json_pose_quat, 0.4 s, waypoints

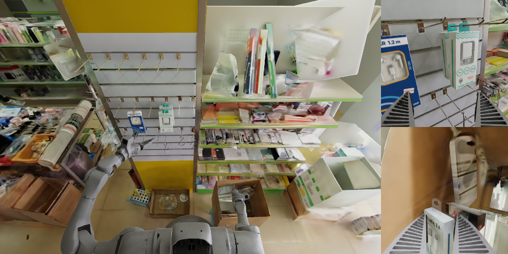R 546 -411 786, 68 -14 -72, -73 -24 -64, 52. L 614 303 1478, 88 -38 -27, -42 -90 -10, 115. Camera -116 6 2311, 70 0 -72, 0 -100 0
{"right": {"position": [0.546, -0.411, 0.786], "rotation": [0.174, -0.713, 0.592, -0.331], "gripper": 0.052}, "left": {"position": [0.614, 0.303, 1.478], "rotation": [0.090, 0.772, -0.201, 0.596], "gripper": 0.115}}

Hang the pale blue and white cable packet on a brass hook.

{"right": {"position": [0.546, -0.409, 0.804], "rotation": [0.179, -0.716, 0.568, -0.365], "gripper": 0.048}, "left": {"position": [0.571, 0.213, 1.393], "rotation": [0.104, 0.801, -0.297, 0.509], "gripper": 0.116}}
